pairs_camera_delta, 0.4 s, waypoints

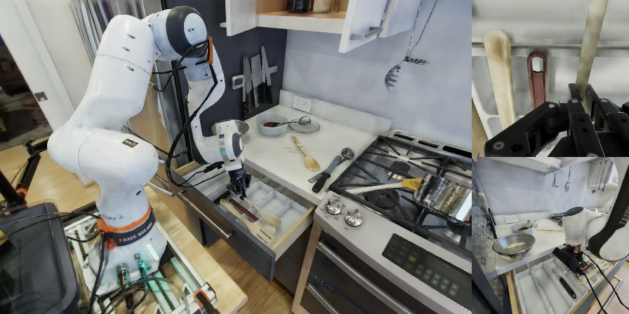R 30 173 1014, 20 91 37, 72 -39 57, 10. Camera 637, -2 -82 -58

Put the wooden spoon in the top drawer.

position x=+1 y=+0 z=+0 rotation rx=-0.3 ry=-0.3 rz=-0.3 grip=-10
